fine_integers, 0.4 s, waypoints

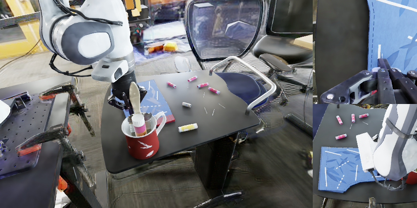R 375 28 31, 0 0 -100, 100 9 0, 1. Camera 355 -441 414, 18 77 -61, 95 -30 -9
37471,2843,3075,-21155,-23182,38,82

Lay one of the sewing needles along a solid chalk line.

37512,2828,3453,-21153,-23170,50,2777
